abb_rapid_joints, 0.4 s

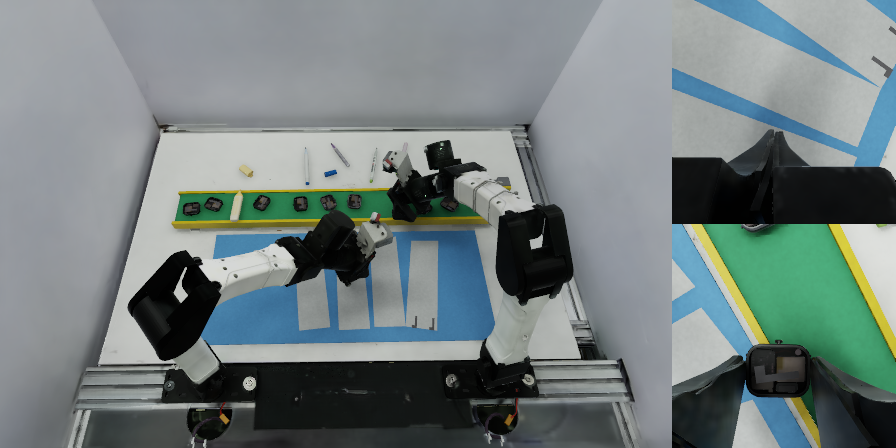R joints 13 109 78 -29 -30 -37, 415 -139 84, 31 59 -74, 86 -50 -4, 44. L joints -49 95 55 -4 19 5, 232 -42 89, 20 -72 -66, -91 -38 14, 0. Camera -162 26 962, 52 0 -86, -1 -100 -1
T_ROB_R: MoveAbsJ [12.8,109.4,78.3,-29.2,-30.2,-36.8], vmax, fine, tool0;
T_ROB_R: g_MoveTo 44.2;
T_ROB_L: MoveAbsJ [-49.4,94.7,54.6,-3.5,18.9,5.3], vmax, fine, tool0;
T_ROB_L: g_MoveTo 0.0;

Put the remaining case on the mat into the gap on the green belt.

T_ROB_R: MoveAbsJ [15.9,117.4,87.4,-25.5,-27.5,-32.4], vmax, fine, tool0;
T_ROB_R: g_MoveTo 37.8;
